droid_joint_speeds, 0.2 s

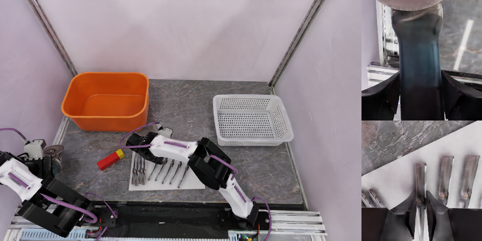R joints 60 128 97 -56 31 81, 256 53 21, 46 -18 -87, -36 -93 0, 14. L joints 63 65 50 -58 18 53, 118 482 113, 39 9 -92, 13 -99 -4, 56. Camera -119 -44 913, 55 0 -84, 2 -100 1

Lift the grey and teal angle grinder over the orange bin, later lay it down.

[0.00, 0.00, 0.00, 0.00, 0.00, 0.00, 1.00, 0.00, -0.07, 0.10, 0.03, 0.07, 0.01, 0.80]
